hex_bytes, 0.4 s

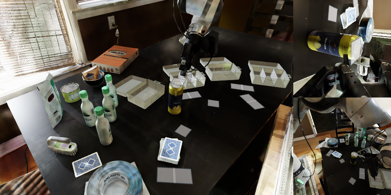R 138 374 677, -39 53 -75, -24 -85 -47, 41. Camera 546, -2 60 80, 100 3 0

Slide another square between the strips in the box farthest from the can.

8047998305E380880986D
